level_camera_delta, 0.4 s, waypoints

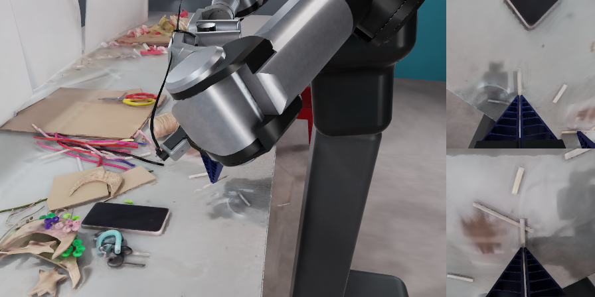R -6 503 907, 0 100 0, 76 0 65, 5. L -20 471 684, 0 100 -1, -64 0 77, 4. Camera 520, 0 50 87, 100 0 0

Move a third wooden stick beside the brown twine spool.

R500501499500500500514 L500500501500500500496
